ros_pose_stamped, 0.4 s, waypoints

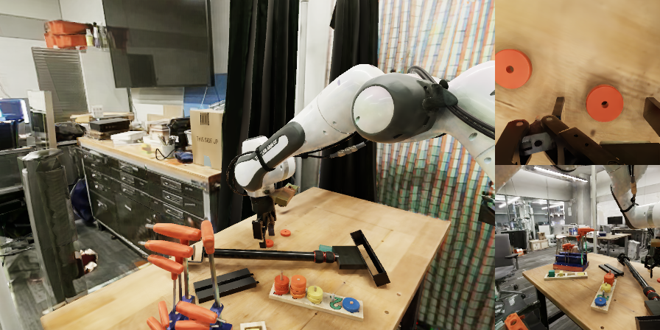R 666 -174 13, -15 -6 -99, -36 93 0, 74. Camera 132 450 497, 68 -68 -26, -71 -71 -1
pose: {position: {x: 0.6657, y: -0.1740, z: 0.0126}, orientation: {x: 0.184, y: -0.980, z: 0.017, w: 0.078}}
gripper: {position: 0.0744}

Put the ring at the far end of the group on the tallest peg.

pose: {position: {x: 0.6658, y: -0.1745, z: 0.0126}, orientation: {x: 0.185, y: -0.980, z: 0.016, w: 0.078}}
gripper: {position: 0.0345}
